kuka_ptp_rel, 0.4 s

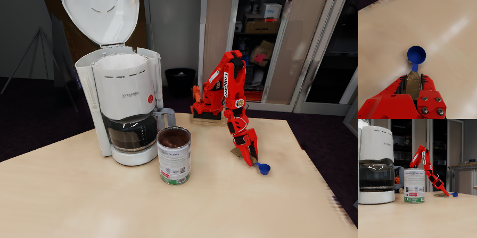R joints -39 30 53 -34 -76, 194 141 15, 53 42 -74, 73 -67 14, 21. Camera 631 7 453, -81 -15 -57, -17 99 -2

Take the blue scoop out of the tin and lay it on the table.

PTP_REL {A1 -0.13, A2 -0.20, A3 0.18, A4 0.02, A5 -0.11}
GRIP(7.5)
